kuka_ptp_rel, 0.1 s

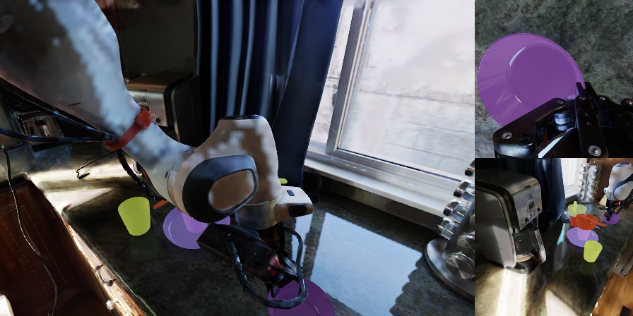R joints 0 11 -26 -135 -17 150 -11, 469 -268 42, -1 -25 -97, 1 97 -25, 3. Camera 204 -396 487, 68 57 -47, 64 -77 0

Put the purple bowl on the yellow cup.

PTP_REL {A1 -0.08, A2 0.02, A3 0.10, A4 0.04, A5 -0.02, A6 -0.02, A7 0.03}
GRIP(0.0)
